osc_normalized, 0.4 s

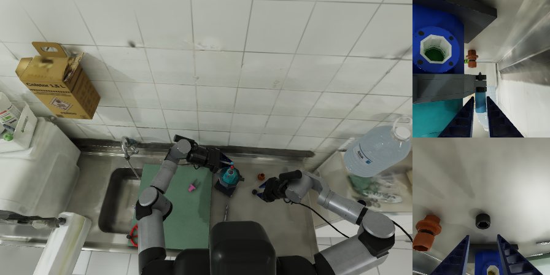R 359 -209 51, 17 31 -93, -88 48 0, 40. L 482 -70 117, -8 -86 -51, 100 -9 0, 19. Camera 58 50 1170, 48 0 -88, -2 -100 -1

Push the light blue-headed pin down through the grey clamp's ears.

[0.007, 0.021, -0.069, 0.000, 0.000, 0.000, 0.22, -0.003, -0.002, 0.000, -0.004, 0.000, 0.000, 0.63]
